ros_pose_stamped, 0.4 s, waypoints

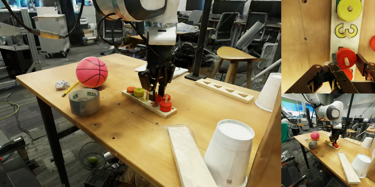R 560 -67 44, 0 -1 -100, 100 -6 0, 35. Camera 148 -384 305, 65 61 -44, 69 -72 2
pose: {position: {x: 0.5602, y: -0.0671, z: 0.0442}, orientation: {x: 0.727, y: 0.686, z: -0.004, w: 0.001}}
gripper: {position: 0.0346}

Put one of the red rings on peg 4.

pose: {position: {x: 0.5586, y: -0.0656, z: 0.0308}, orientation: {x: 0.728, y: 0.685, z: -0.001, w: -0.001}}
gripper: {position: 0.0004}
